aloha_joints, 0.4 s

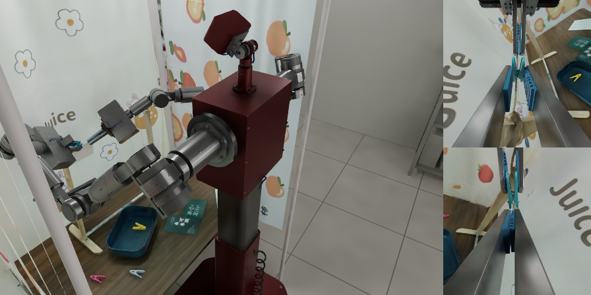R joints 164 -114 24 37 67 -32 128, 553 168 438, 43 80 -43, 80 -11 59, 1. L joints -135 -78 94 -78 -66 91 96, 555 232 449, 28 -81 -52, -79 11 -60, 14. Camera -437 756 1142, 46 -68 -58, -83 -56 0
[-2.349, -1.365, 1.642, -1.366, -1.153, 1.588, 1.683, 0.19, 2.868, -1.990, 0.427, 0.646, 1.162, -0.558, 2.242, 0.02]

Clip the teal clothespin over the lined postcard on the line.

[-2.349, -1.365, 1.642, -1.366, -1.152, 1.588, 1.682, 0.62, 2.874, -1.993, 0.434, 0.632, 1.193, -0.562, 2.210, 0.00]
